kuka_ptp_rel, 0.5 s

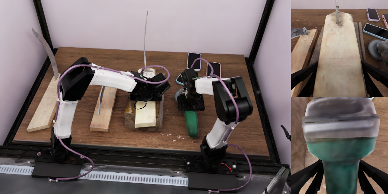R joints 20 79 41 -31 5 14, 272 -221 56, 36 3 -93, 9 -100 0, 65. L joints -63 109 78 -34 -42 -56, 296 -23 120, 74 4 -67, 5 -100 -1, 84. Camera -668 -92 1045, 71 5 -70, 8 -100 0

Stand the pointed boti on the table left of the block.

R: PTP_REL {A1 -0.01, A2 1.91, A3 -2.39, A4 4.36, A5 -0.01, A6 0.01}
R: GRIP(23.6)
L: GRIP(43.6)
